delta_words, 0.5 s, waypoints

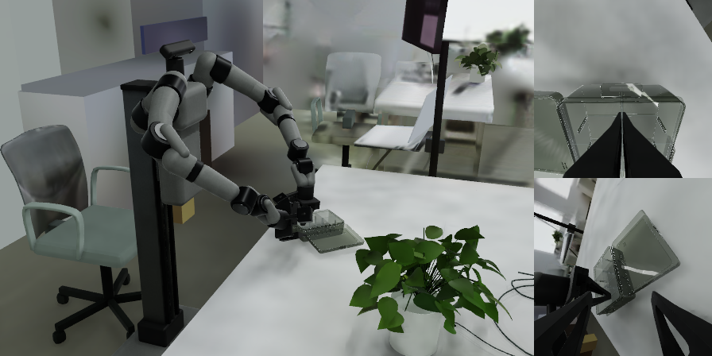R 109 721 1558, 70 42 58, 2 80 -60, 66. L 121 782 1705, -5 100 -3, -40 0 91, 1. Camera 829, 0 34 94, 100 0 0

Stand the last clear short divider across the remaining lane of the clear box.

R right 0 tipaway 0 open 1 L left 2 down 5 near 1 tipaway 1 close 1
